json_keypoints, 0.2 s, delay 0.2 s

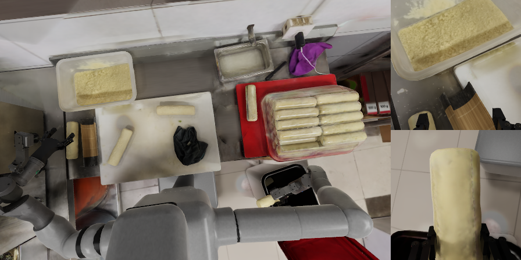R -81 -492 -93, -49 46 -74, 87 28 -40, 46. L 359 434 184, 74 -30 -60, -37 -93 1, 72. Camera 246 -100 952, 9 -1 -100, -11 -99 0
{"right": {"points": [-22.5, -547.4, -4.7, -109.6, -501.0, -80.4, -52.4, -482.5, -106.5]}, "left": {"points": [270.7, 470.6, 256.1, 342.2, 391.2, 184.6, 376.6, 476.9, 183.5]}}

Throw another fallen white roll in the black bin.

{"right": {"points": [-30.2, -587.0, -35.3, -120.7, -556.6, -114.1, -69.6, -539.4, -142.6]}}
